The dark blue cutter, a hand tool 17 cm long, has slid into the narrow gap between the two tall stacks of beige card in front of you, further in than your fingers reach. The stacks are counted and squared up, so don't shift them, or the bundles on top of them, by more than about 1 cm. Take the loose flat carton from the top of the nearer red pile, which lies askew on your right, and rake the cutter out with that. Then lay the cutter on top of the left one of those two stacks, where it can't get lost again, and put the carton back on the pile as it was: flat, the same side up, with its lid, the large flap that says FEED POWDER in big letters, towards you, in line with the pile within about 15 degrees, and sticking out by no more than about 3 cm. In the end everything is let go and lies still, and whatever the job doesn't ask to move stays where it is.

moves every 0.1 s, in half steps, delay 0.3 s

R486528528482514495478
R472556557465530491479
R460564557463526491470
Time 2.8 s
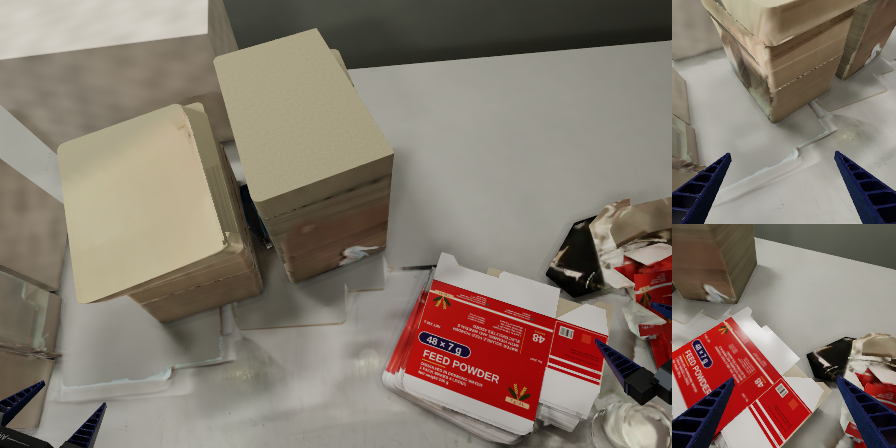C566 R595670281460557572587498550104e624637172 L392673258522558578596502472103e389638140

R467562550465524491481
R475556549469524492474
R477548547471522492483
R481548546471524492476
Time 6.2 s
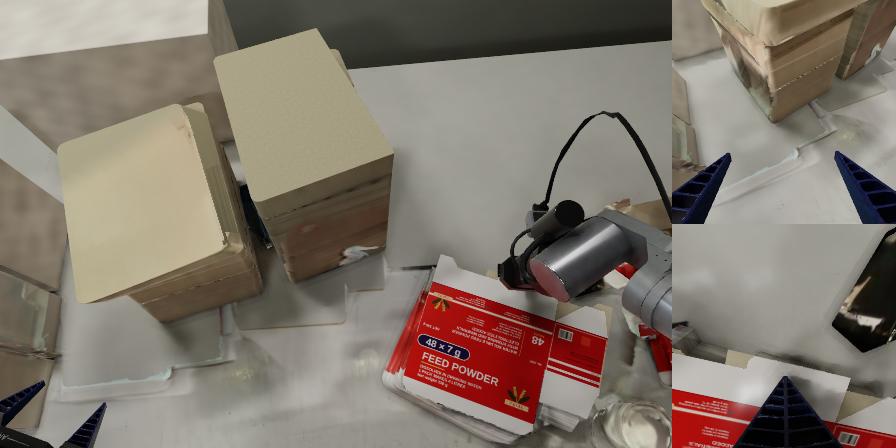C566 R575708307505597523599497490000e589603243 L392673258522558578596502472103e389638140

R510508530 L623560544534528529467
R503514510 L624554540535530525480
R493510493 L620542537535534523484
R488504484 L618534535533538523493
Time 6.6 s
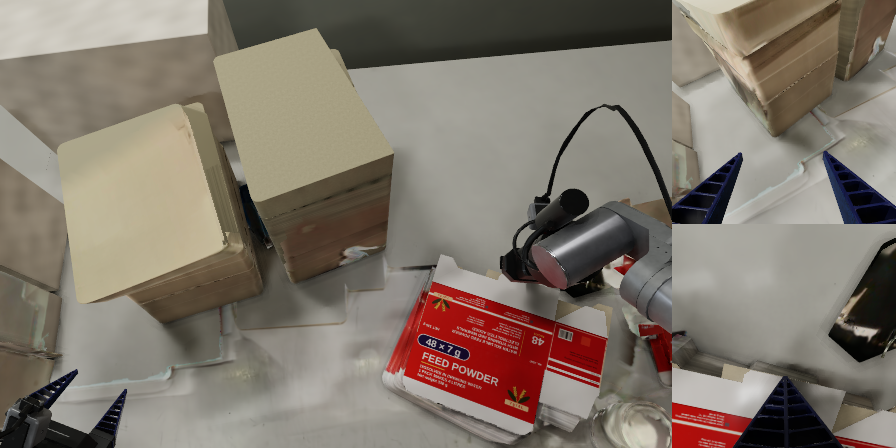C566 R577708312505597523599497490000e588605245 L401679264521549584592521465076e390642140

R487502476 L611526530533538521500
R486504472 L605524527533538521500
R482504469 L592526519528536518500
R480502467 L581524514524534518500
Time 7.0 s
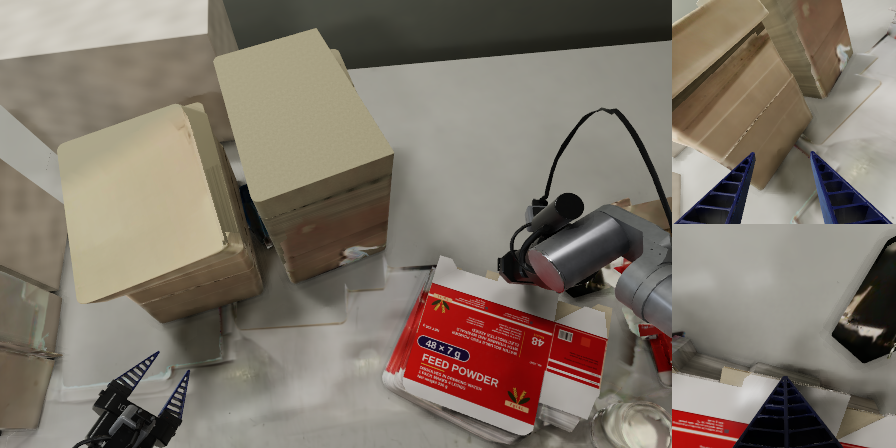C566 R575710310505597524599497490000e588605245 L425687271535532588574548453056e389650146

R479502465 L574524507523534520500e480488580
R479504467 L574522503525536520500e492508570
R480504467 L574522494525540522500
R481502465 L572522488525544524500
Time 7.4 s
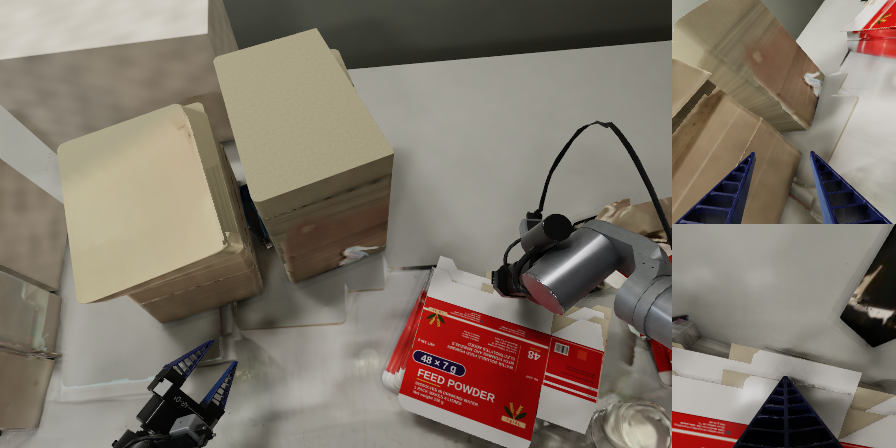C566 R571711303505597524599497489000e588601243 L446691275556519581551569449056e382645165

R496474485500500500514 L571522484525546526500
R511446508502498500506 L567522481525546526500
R543442524520498501511 L566520479525544524500
R565452525536498499506 L565520481523544521500
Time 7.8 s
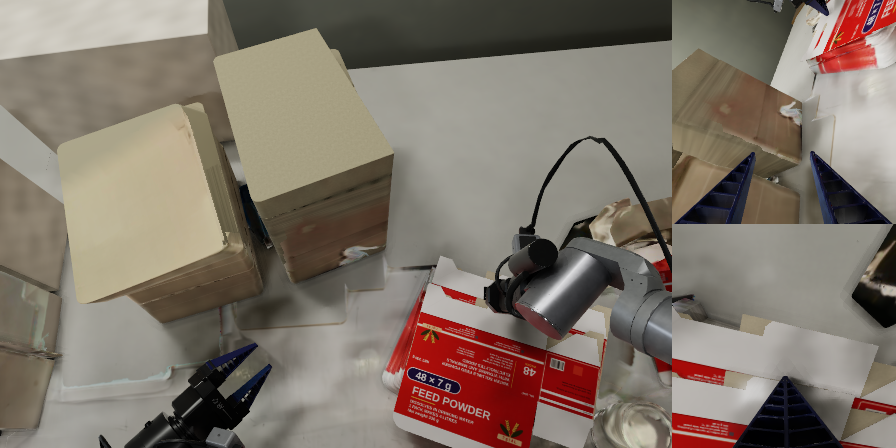C566 R569710297505597523599497490003e590598240 L462695273576516563522585452056e381646179

R581470512542496500521 L564520479521546523500
R581474512546494501516 L561518482521544523500
R582478508544496500523 L561518482519544521500
R577478511544494500515 L559518480519544521500
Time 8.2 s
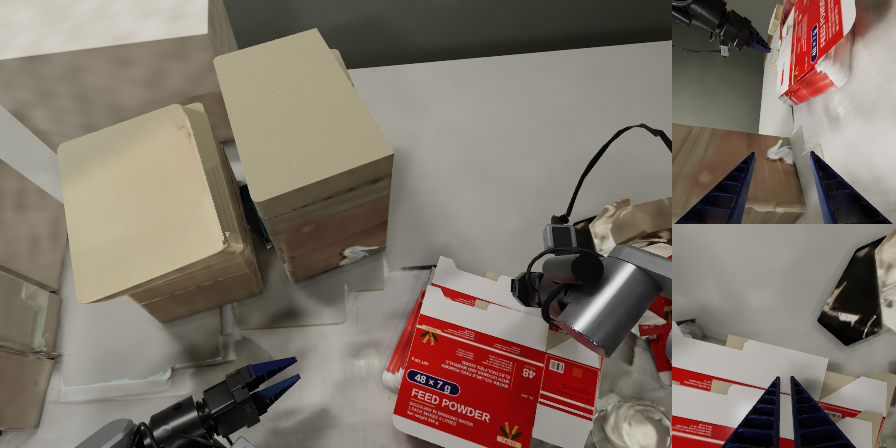C566 R579700303506591541600498491016e599595231 L474699268589521542496593463056e383646191

R575480511542496500521 L557518482519544523500
R575482511542498502514 L557518480517544523500
R583476514546498503523 L557518482517544523500
R593474515548496501517 L557518482517544521500
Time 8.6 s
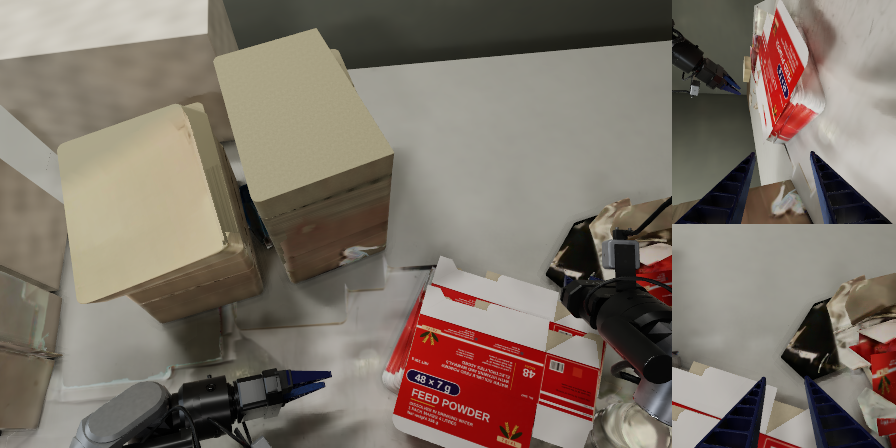C566 R597694306504572570600499495044e617605211 L486703264594531515472594481056e388645205

R559486508528500500510 L534510491510526512500
R522500501508502501500 L508502499503506505500
R500496502 L496504501
hold
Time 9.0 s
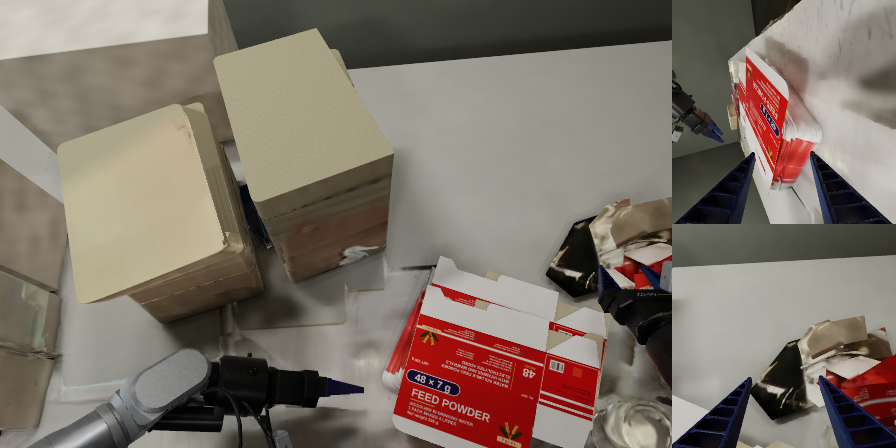C566 R613690309502547588600500498069e627627190 L497707259589544492456590503056e395643218

hold
hold
hold
hold
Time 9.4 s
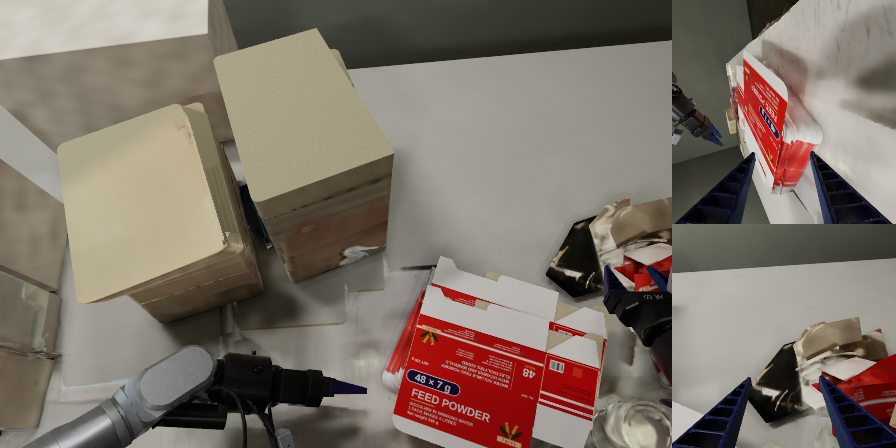C566 R614690309502545589600501498070e627630188 L498707259589545491455589504056e397643220

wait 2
L510518489500514488489
L519538480497528475489
L521550481494530473485
L520546489495528475490
L528534488499522482490
L536524487498516486494
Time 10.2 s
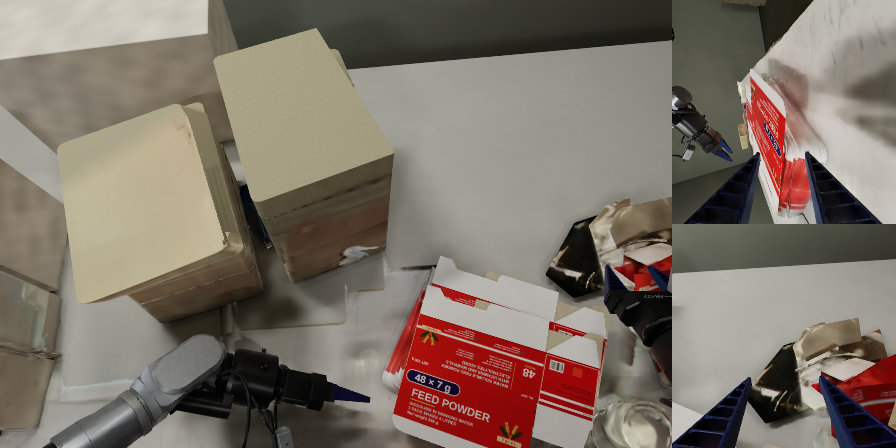C566 R614689309502545589600501498070e627630188 L501712256591535478466594509044e403652223

L545510482499514490495
L549506481499510494500
L551500479501510494500
L552500477501512494500
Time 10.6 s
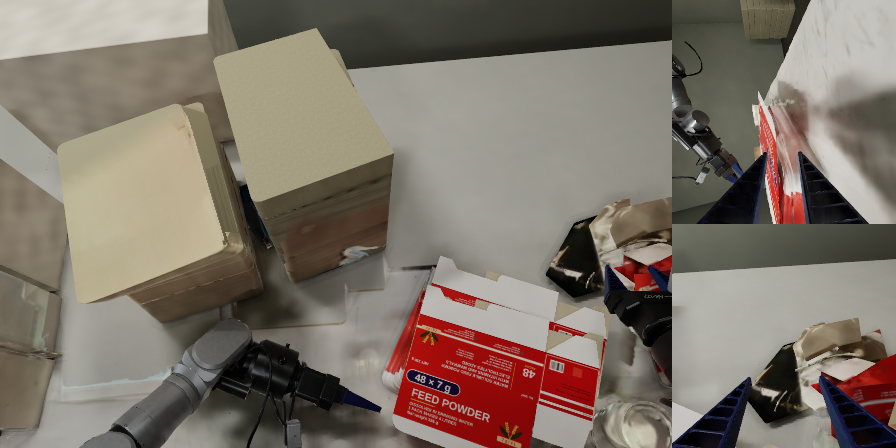C566 R614689309502545589600501498070e627630188 L507717252590523463480597512031e418664228

L554500477501512494500
L552500477501512494500
L530494486501508496488
L508490497500502498488
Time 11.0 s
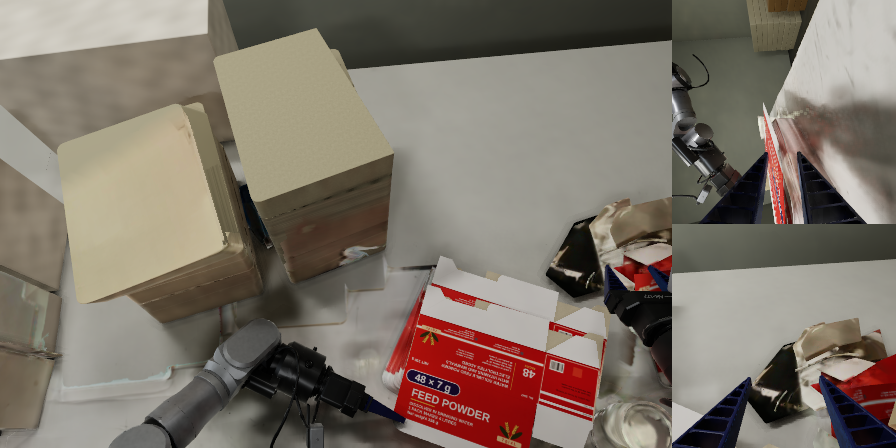C566 R614689309502545589600501498070e627630188 L518718247588519456485598514030e426667230

L500488502500500500485
L500486500500500500491
L502470500499500496493
L500456500497500493500
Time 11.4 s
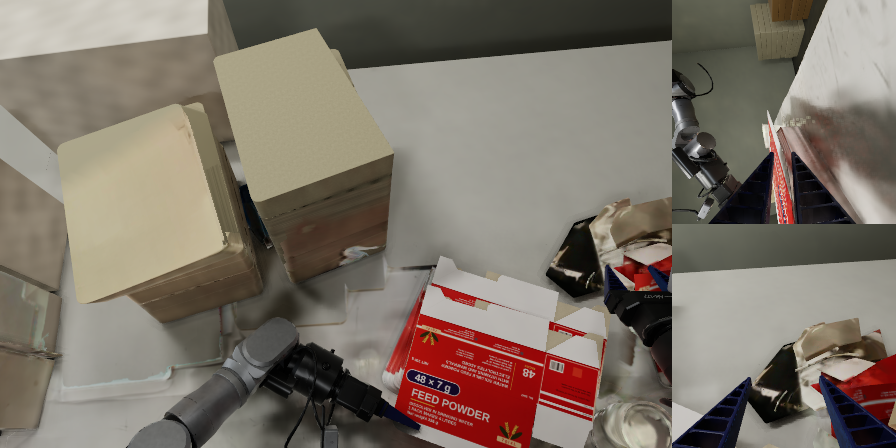C566 R614689309502545589600501498070e627630188 L523717245586518452488598515017e431668231

L502448500497500493491
L502450500497500493493
L502470500
L500488500
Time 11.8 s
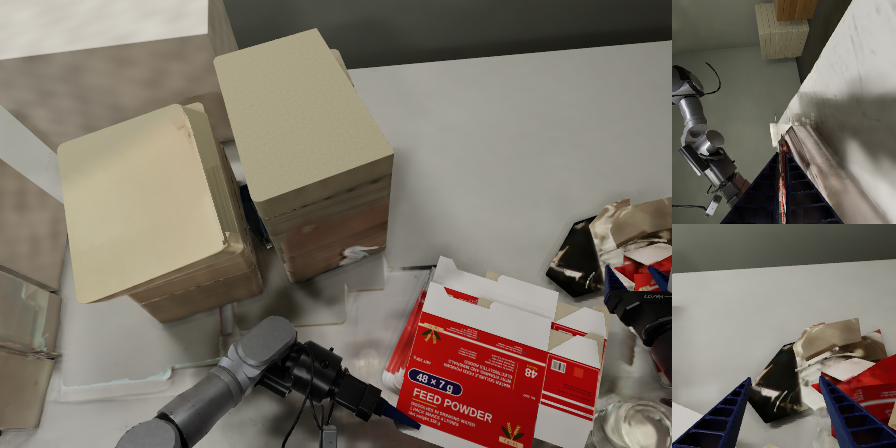C566 R614689309502545589600501498070e627630188 L523711245586515451490599513005e429666232

L500496500
hold
hold
hold
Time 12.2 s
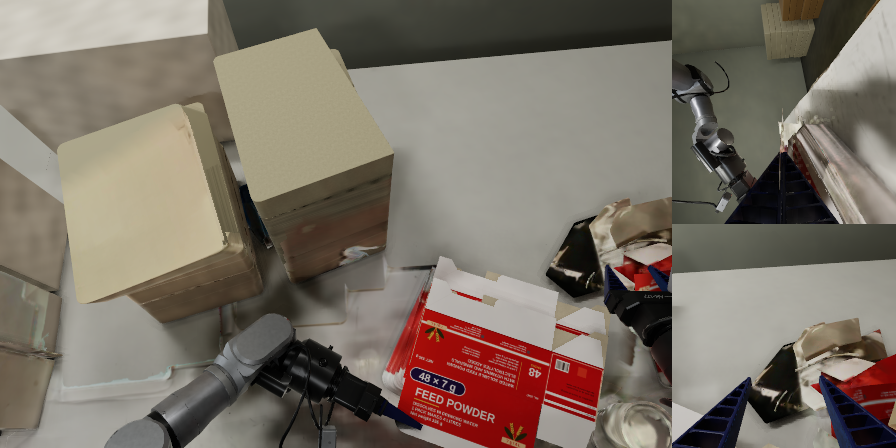C566 R614689309502545589600501498070e627630188 L523706245586513451492599512002e426665232

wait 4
L473472490485486490499
L446444480473472480499
L431438472465466475499
L436432471464466473499
L442430482461466474499
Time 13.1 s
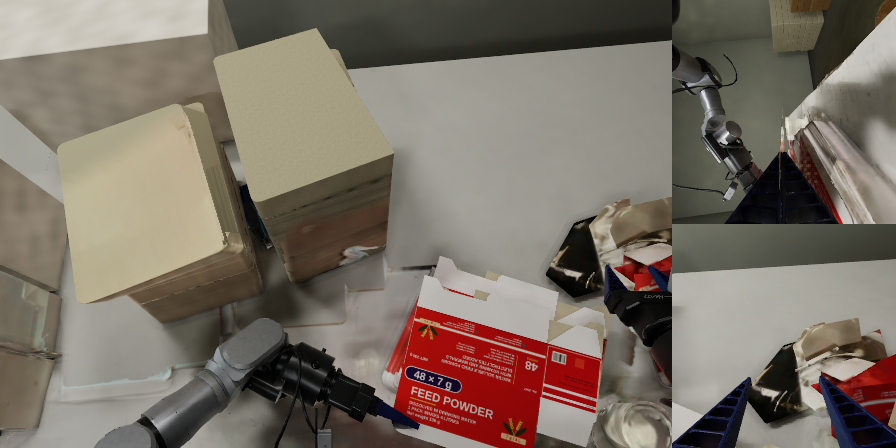C566 R614689309502545589600501498070e627630188 L520702245590505457497600505002e420665228

L452426493461466474499
L473418516459466478499
L489416535456468484499
L510406556455472490499
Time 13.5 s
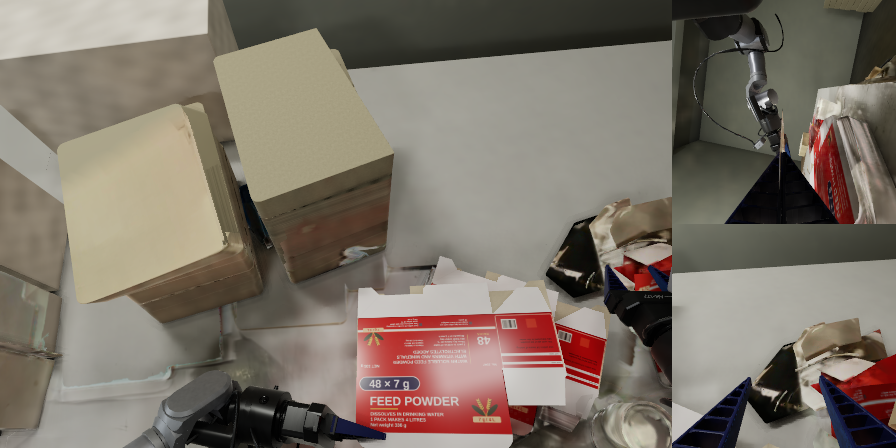C566 R614689309502545589600501498070e627630188 L507687242597480484517597480002e400666211

L525404568452474493499
L530400571454476497499
L529402569451478501499
L520404561453480503499
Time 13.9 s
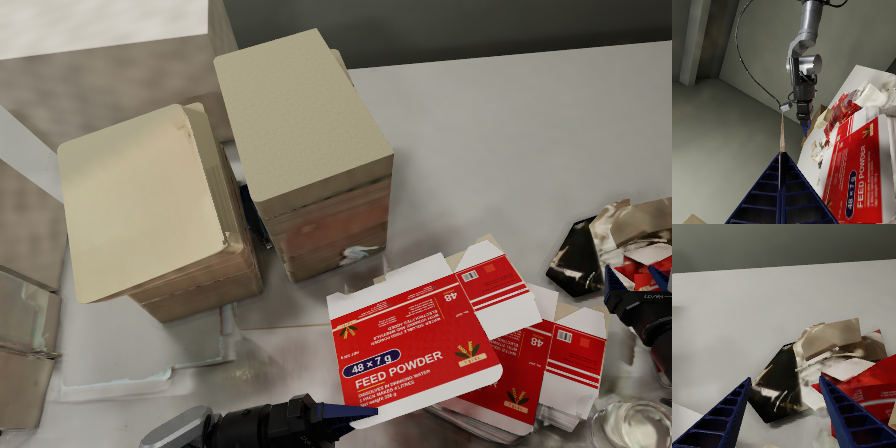C566 R614689309502545589600501498070e627630188 L506668255594471520535581453002e392663200

L513406550457482504499
L498408542459480506499
L486404538459478506499
L473402535457474506499e529476577
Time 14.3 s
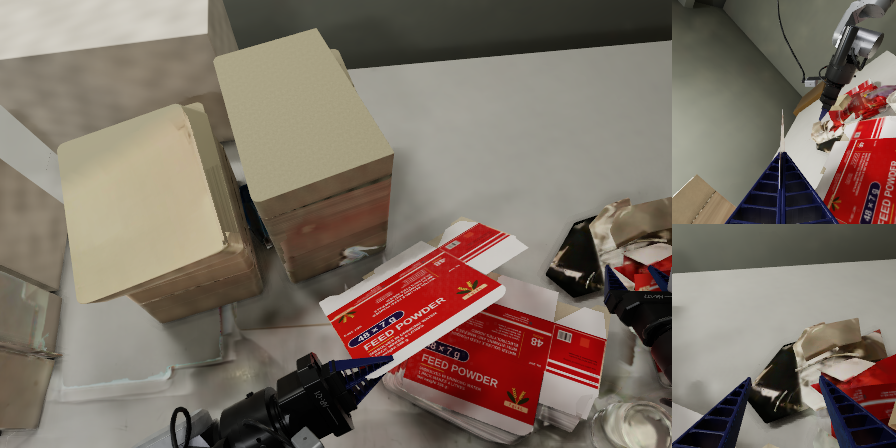C566 R614689309502545589600501498070e627630188 L510653268590484541541564435002e392662201

L467398532457472506499e520422598
L462406525461470507499
L456412522461468507499
L453424518461466507499
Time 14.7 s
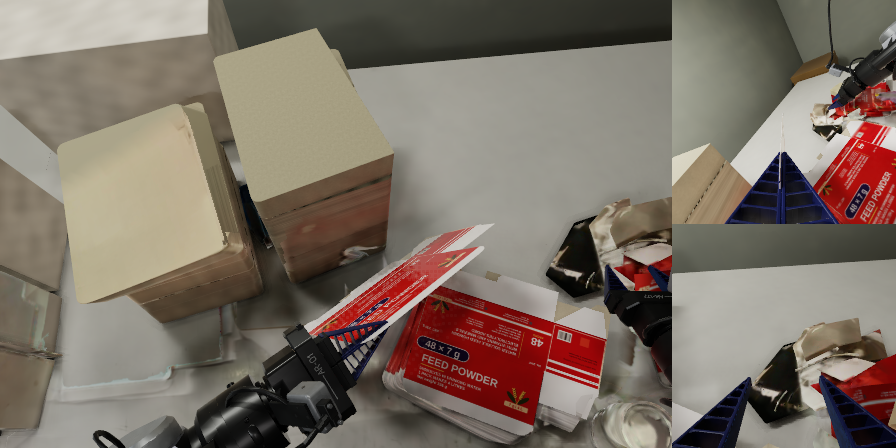C566 R614689309502545589600501498070e627630188 L506636276581507558551540424002e399662211

L449428517463462505499
L449444515465460505499
L450456513467458505499
L450472509469454504499
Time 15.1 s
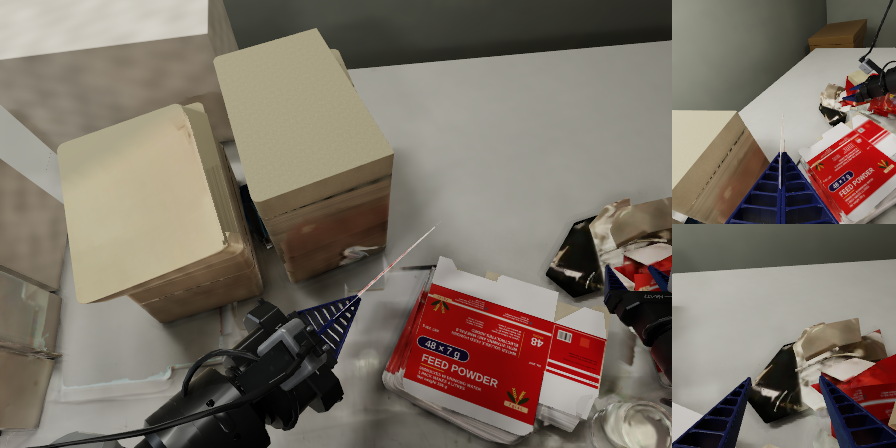C566 R614689309502545589600501498070e627630188 L497622280565531570568519429002e402638226

L452482507469452502499
L457498506471452502499e529414492
L457506506473450502499e526420486
L453518505477446503499
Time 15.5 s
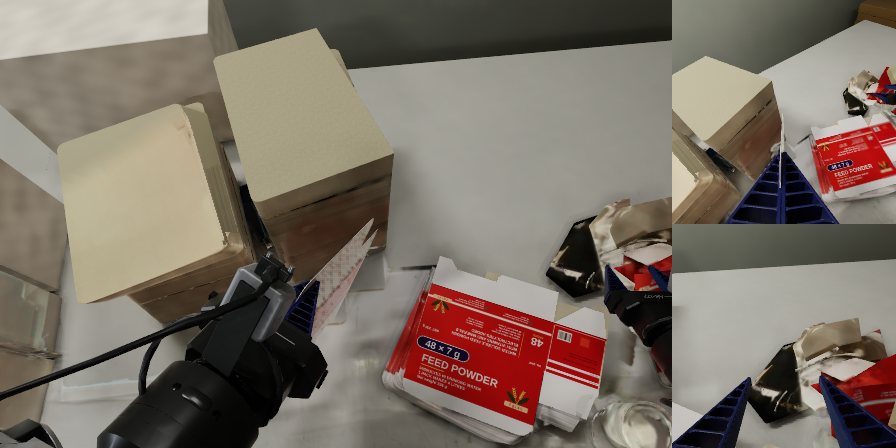C566 R614689309502545589600501498070e627630188 L486615282540551576587505451002e409617230

L457526504477448503499
L461536503478448501499
L457538502480446499499
L455542502480446499499
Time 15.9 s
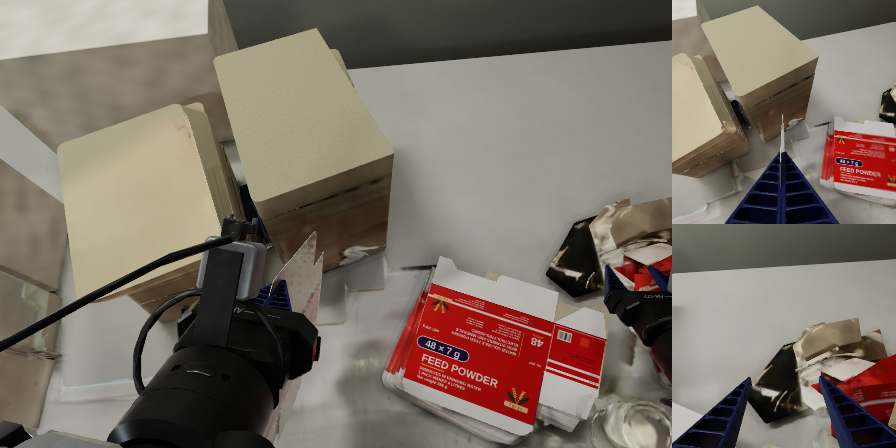C566 R614689309502545589600501498070e627630188 L477618282511566574599500486002e415603229

L455544502480446499499
L475526503490468501499
L493506503498490502499
hold
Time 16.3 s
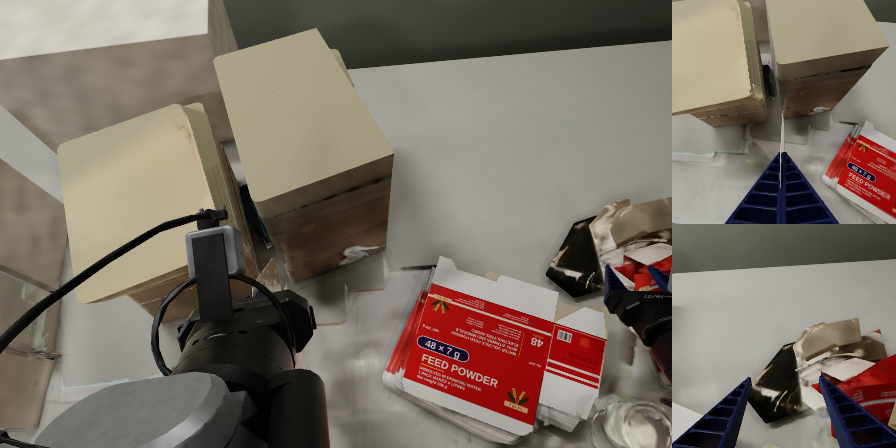C566 R614689309502545589600501498070e627630188 L467628282483578560596499529002e421594226

hold
hold
hold
hold
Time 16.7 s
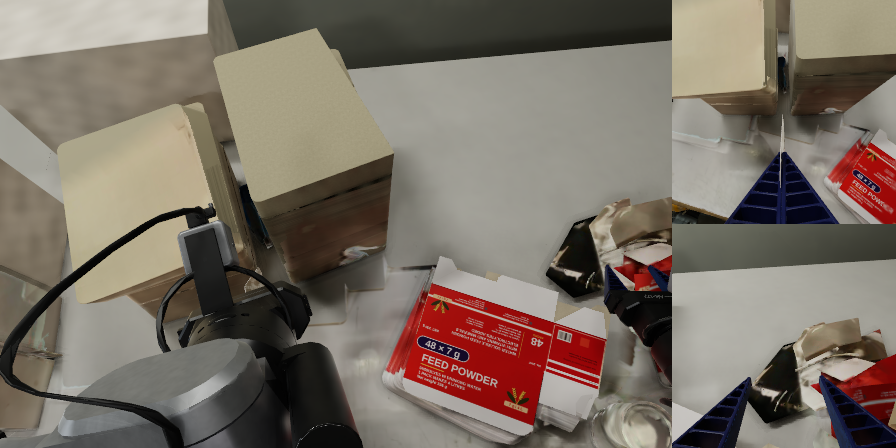C566 R614689309502545589600501498070e627630188 L466629282480579558594500533002e422592226

hold
L484496544506500501499
L469490589512500504499
L460494607511498506499
L462494608511498506499
L460494607511498506499
L460494607513498506499
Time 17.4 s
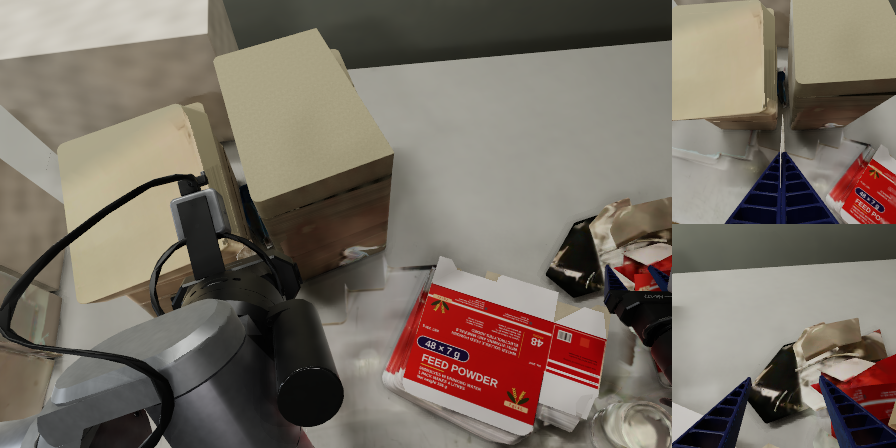C566 R614689309502545589600501498070e627630188 L463627294478575563595501532002e423594227

L460496607516498504499
L458500607516498504499
L458504607517498507499
L458506607519500507499
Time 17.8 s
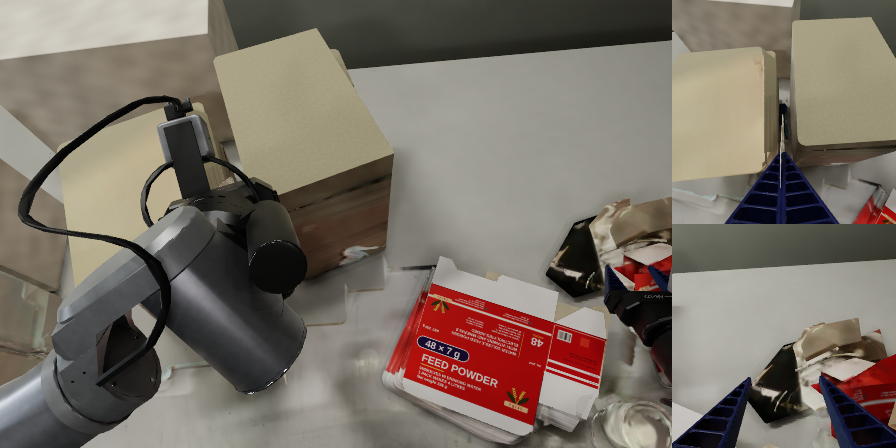C566 R614689309502545589600501498070e627630188 L455625316475567570595502532002e426597231

L459510605519500509499e524546530
L457512603521498509499e528550530
L467532592523500505499
L466542582525500508499
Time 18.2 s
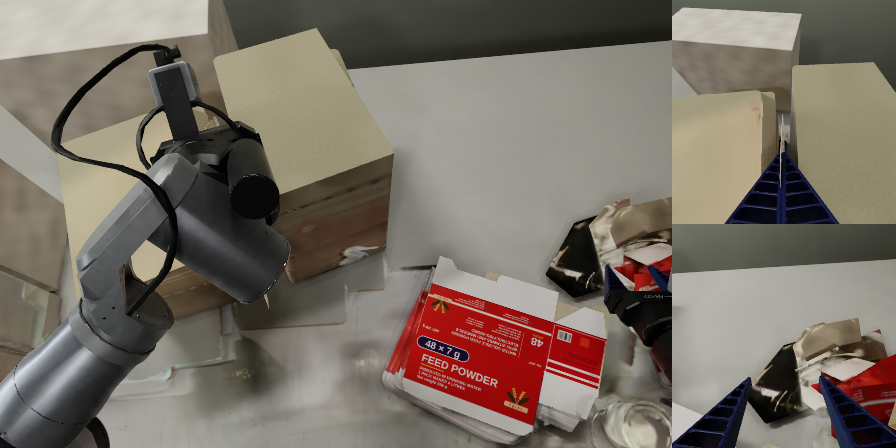C566 R614689309502545589600501498070e627630188 L448624339472555579595502532002e430603235

L473552559513500508499
L484548540505500505499
L486538528500498500499
L489540523494498497499
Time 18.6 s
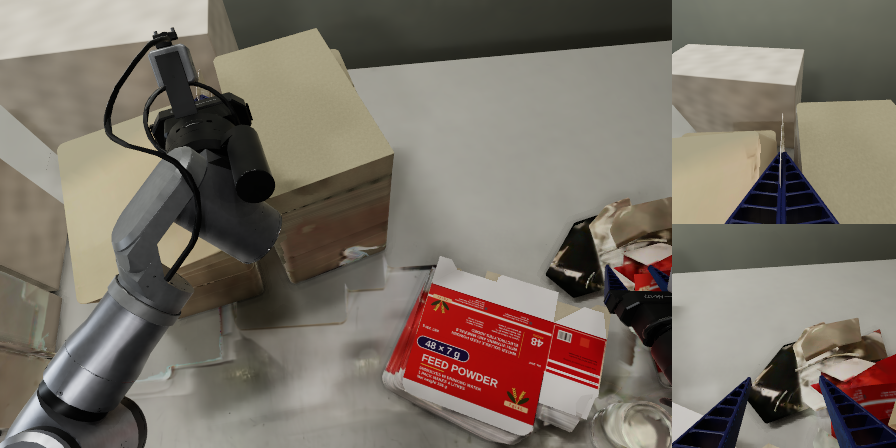C566 R614689309502545589600501498070e627630188 L441629357469539587595502532002e434612240

L497516495490498497499
L504494472490498497499
L514480462488500496499
L518480462489502494499
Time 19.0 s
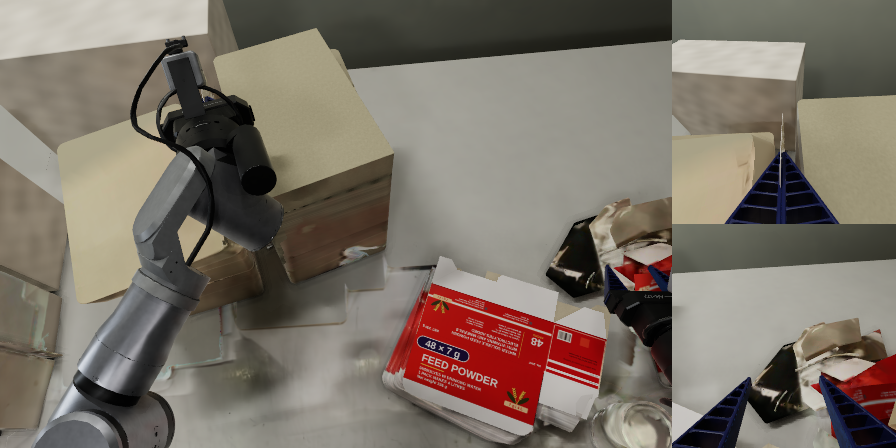C566 R614689309502545589600501498070e627630188 L439637362469540586594503533002e438616242

L516480460489500494499
L514480462490500497499
L511486477494502497499
L503494494
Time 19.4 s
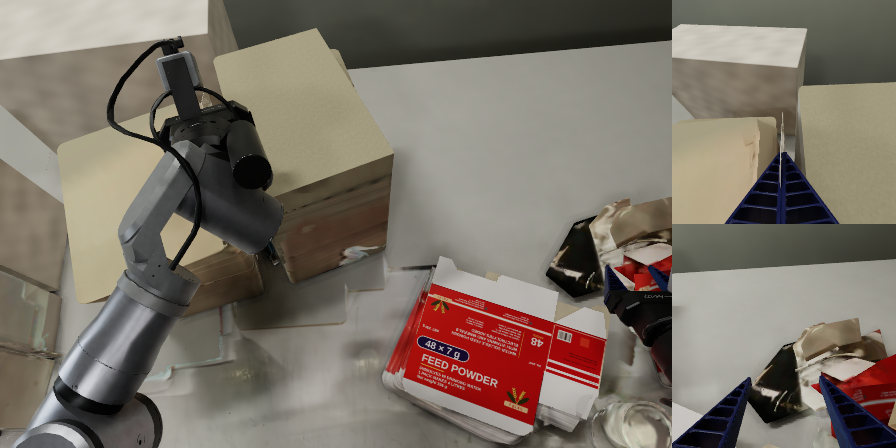C566 R614689309502545589600501498070e627630188 L441634355469549582594503533002e436613241

hold
hold
hold
L493514519
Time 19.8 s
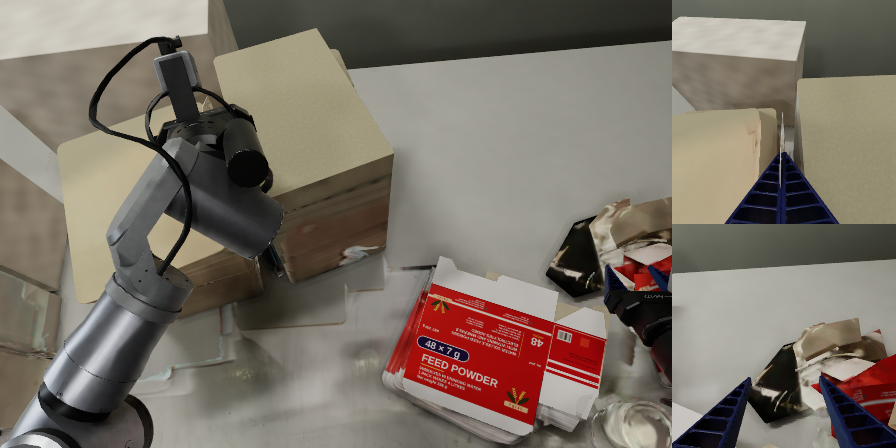C566 R614689309502545589600501498070e627630188 L443632351470552580594503533002e435610240

L486526538504500499499
L492520511498498498499
L501502476490498499499
L515484464490500497499
L518484462490500497499
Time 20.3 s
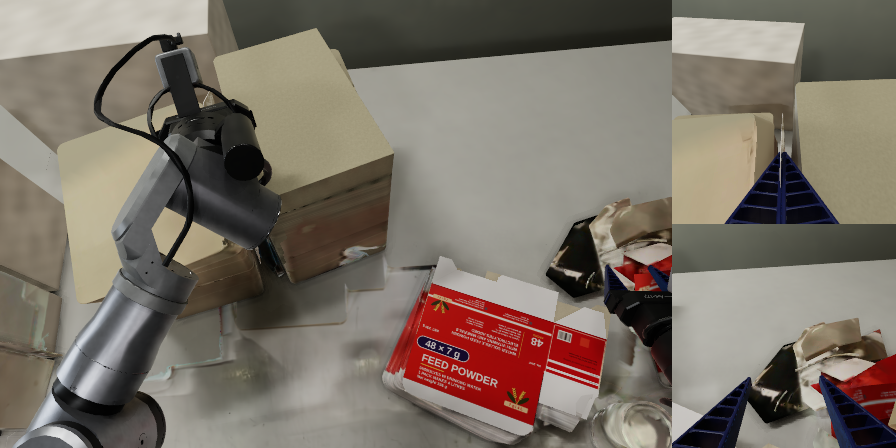C566 R614689309502545589600501498070e627630188 L442635355471551581594502533002e437612241

L516486462490500497499
L516486462490502497499
L509490479
L503494494
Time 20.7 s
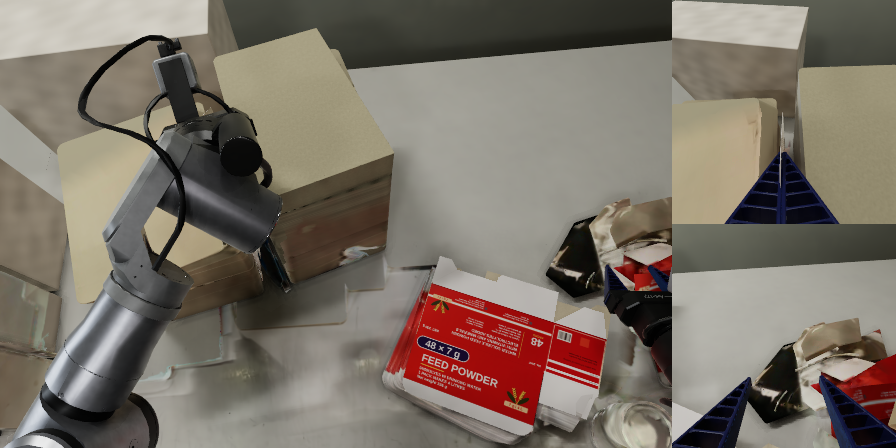C566 R614689309502545589600501498070e627630188 L444633348471558576594502534002e436609240

hold
hold
L496512514
L492522527498500498499
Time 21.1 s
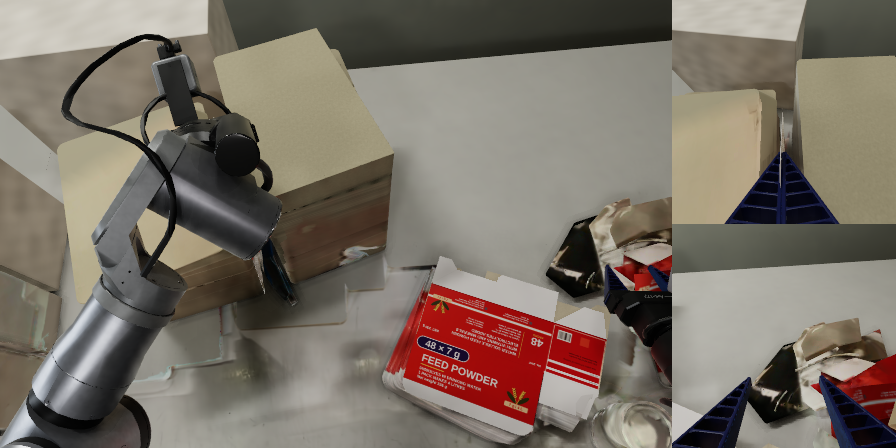C566 R614689309502545589600501498070e627630188 L445632344473561575594502533002e435608239

L498518502496498497499
L507502469494498497499
L516492456492500499499
L518492456492500497499
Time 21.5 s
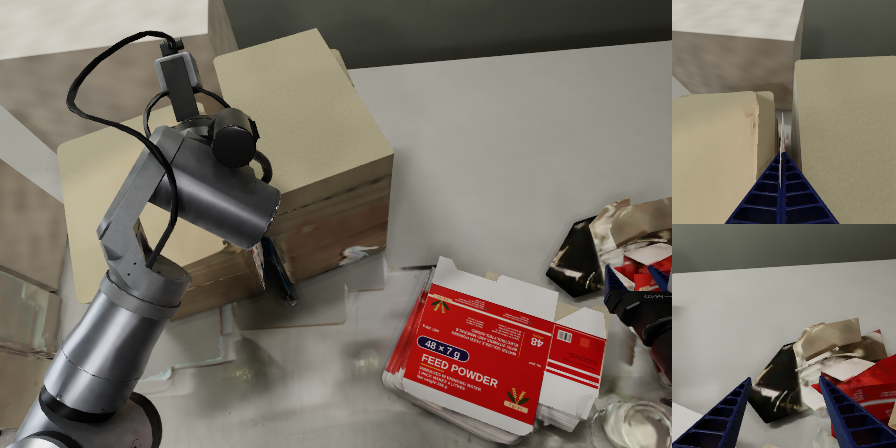C566 R614689309502545589600501498070e627630188 L445634346473561574595502533002e437608240

L518490458
L516490458494502499499
L512494473
L505496491
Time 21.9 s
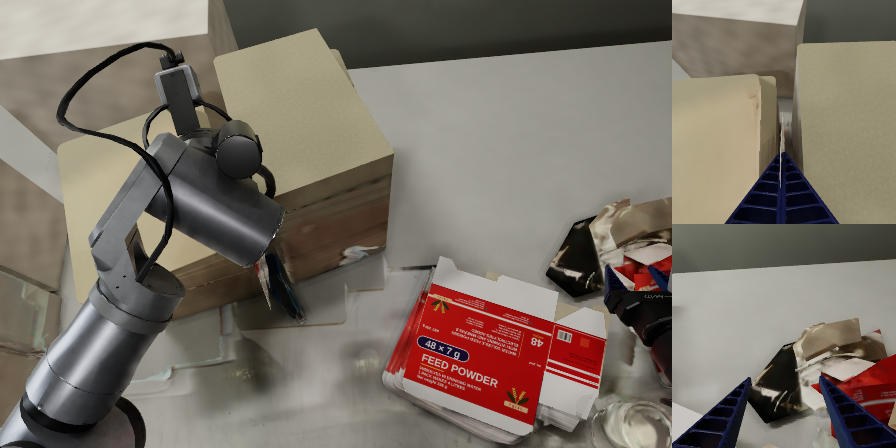C566 R614689309502545589600501498070e627630188 L447633338474565571594501534002e434607238

hold
hold
hold
R447496503498496500500 L500476500
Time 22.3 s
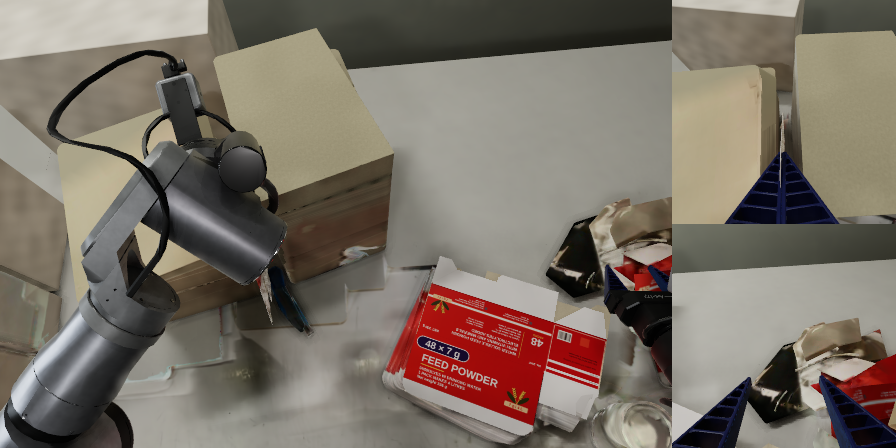C566 R614689309502545589600501498070e627630188 L449632334474567569594502533002e432605237

R396492505496490499500 L500450500
R365488509496484499500 L513456464499498496499
R370490508496486499500 L525476425495498495499
R378490505496488499500 L535490398492502497499
R386490504496488499500 L542494387492504497499
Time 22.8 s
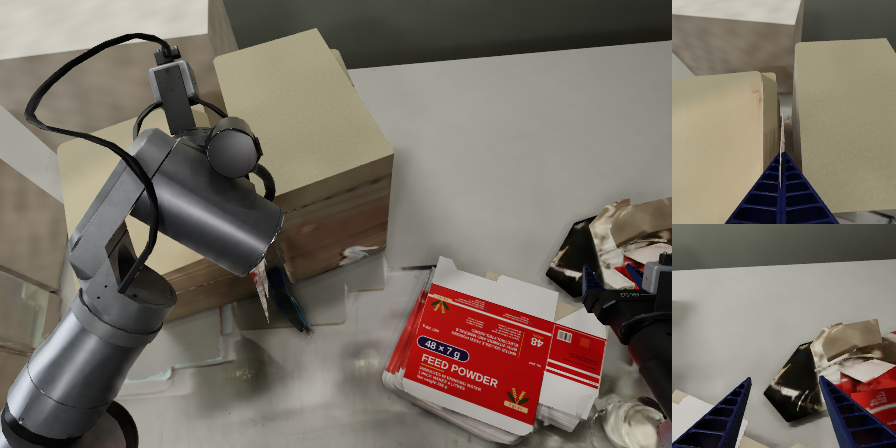C566 R601689310499547588600500501070e627631192 L449627332475568569594502533002e433603236

R382490505496488501500 L543498383492504499499
R374490504496488501500 L543498383492502497499
R368492501498486500500 L541496383492502497499
R369496497498486500500 L539496382492502497499
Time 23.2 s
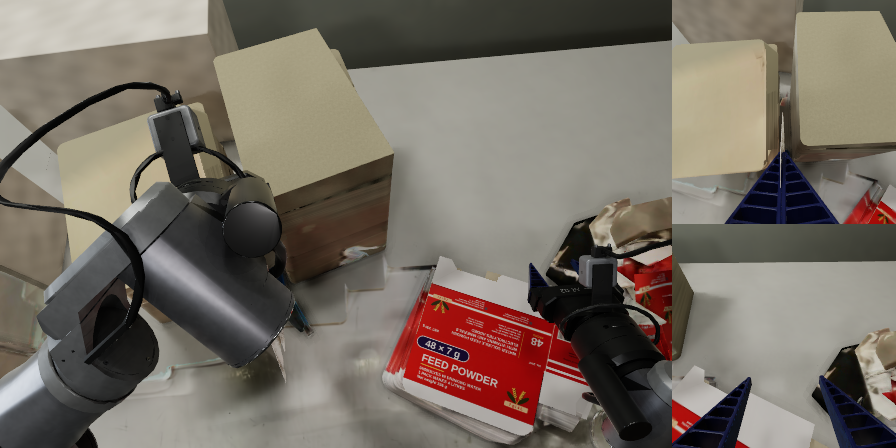C566 R578687311492550586600500509070e625635204 L456625311477573564594500534002e426599232

R370500492498486502500 L513496395494504499499
R370502490500486502500 L489496408494506501499
R373508484502486500500 L443498431498508500499
R374512478502486500500 L408498449500510500499
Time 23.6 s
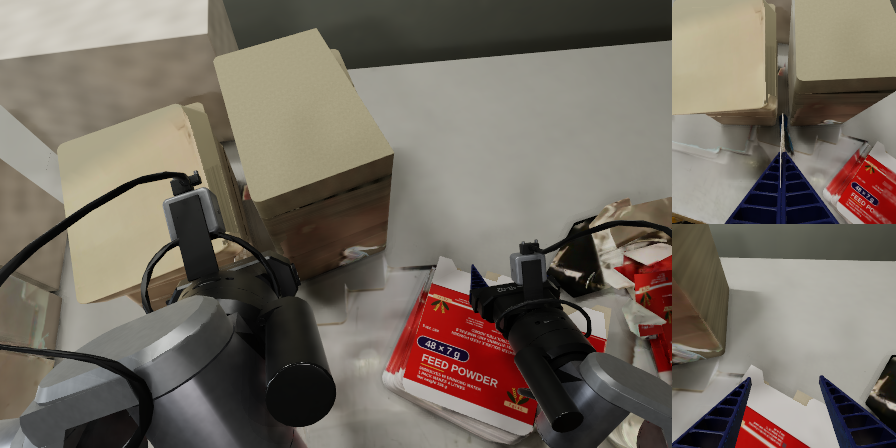C566 R553687311485552584599500517070e616651218 L464625287480578560594499533002e421593226

R375518472500486500500 L387502456500510500499
R379520473502486500500 L387504460500512500499
R383526473504486501500 L383504459500512500499
R387532474502488500500 L383502459500512500499
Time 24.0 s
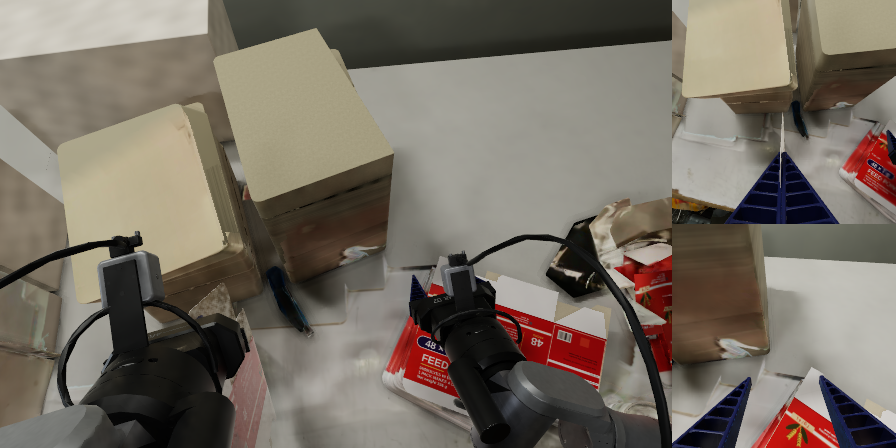C566 R524689307476551583596501527070e599666230 L448625272484579559597500526002e404593210

R390538476504488501500 L431502476500506500499
R394540479506488501500 L479502493
R400548482506488501500 L504504501
R401550484506488503500
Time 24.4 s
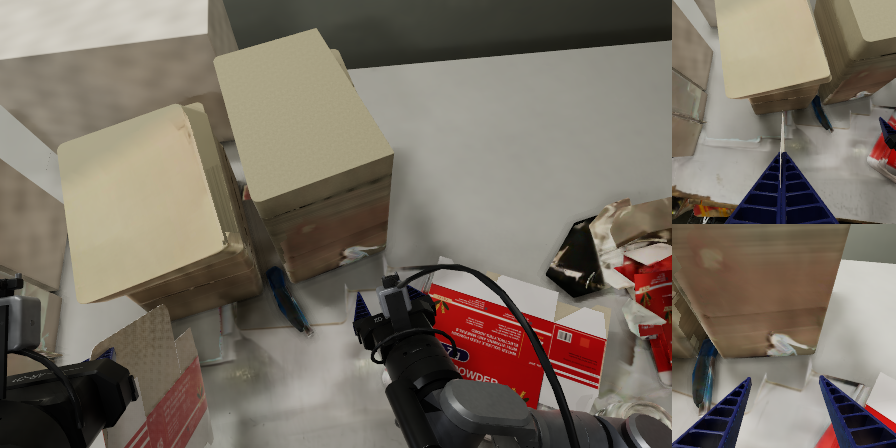C566 R503694303469548582594501535070e584674234 L428625265489579560598500518002e391598194

R407554487508490503500
R409558487508490503500
R411562487508490503500
R413560490508490503500
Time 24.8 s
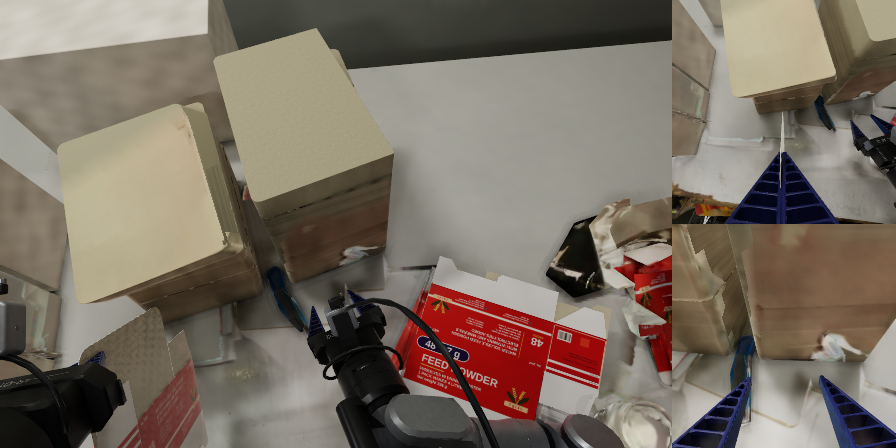C566 R480703299460542582590501543070e569682232 L427625264489579560598500518002e390599192

R451540493504494501500
R488518496
R502502500
Re501494508
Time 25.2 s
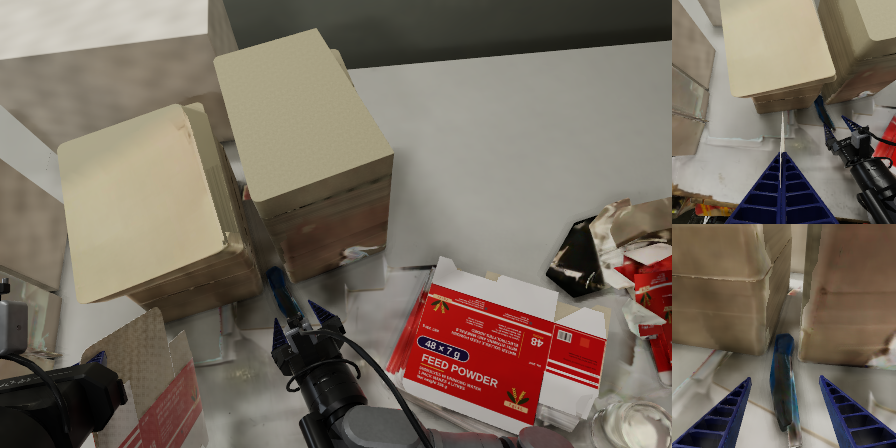C566 R465712297454537581587501549070e560686228 L427625265489579560598500518002e390599192

Re501494508
hold
hold
hold
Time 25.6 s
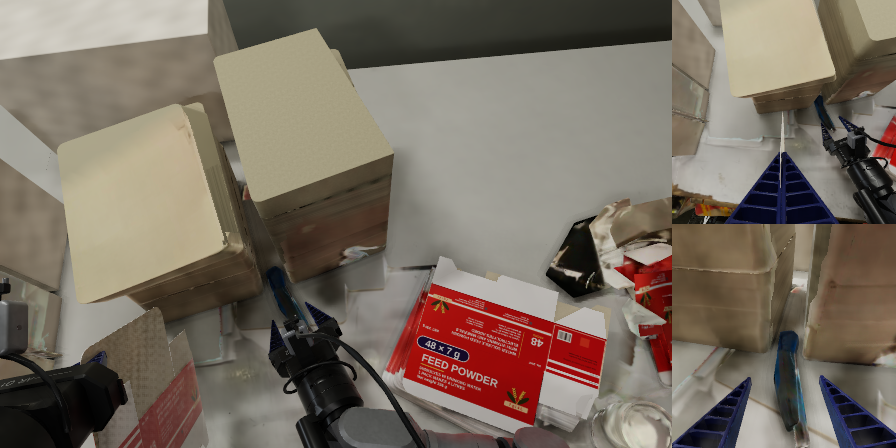C566 R464714297454537581587501549070e559687228 L427625265489579560598500518002e390599192

R491516519
R480532538
R480540542500498500495
R484538538500498500495
R490538529500500498492
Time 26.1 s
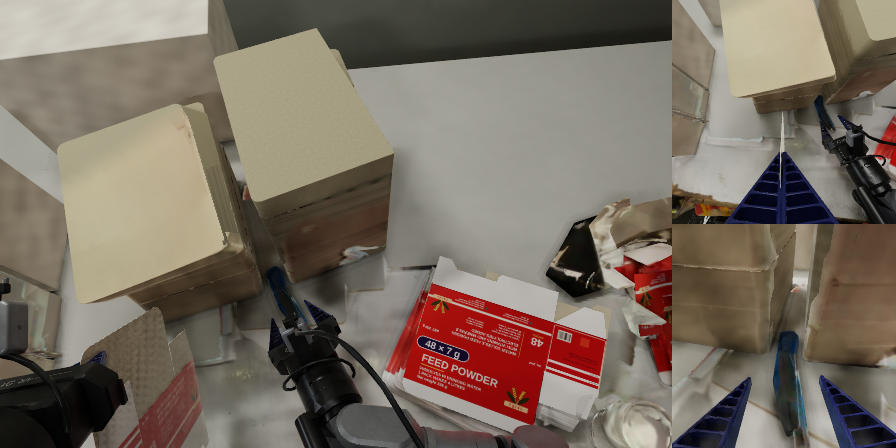C566 R462716299454537581587501549070e558686229 L427625265489579560598500518002e390599192

R491536523500502500494e478490511
R494522511500502500460e488490510
R497506504500500498460
R496498499500498500460
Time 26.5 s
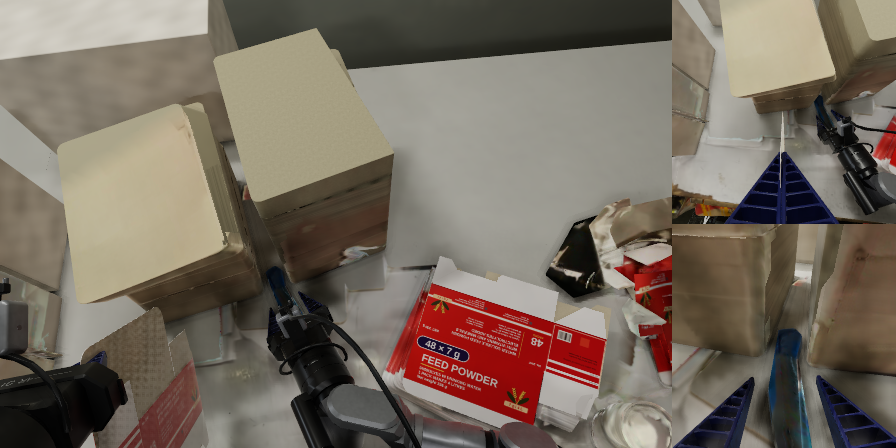C566 R459724306453537580587501550063e553685230 L427625265489579560598500518002e390599192

R498498500500500500461
R500500500500500500461
R498500500500500500461
hold
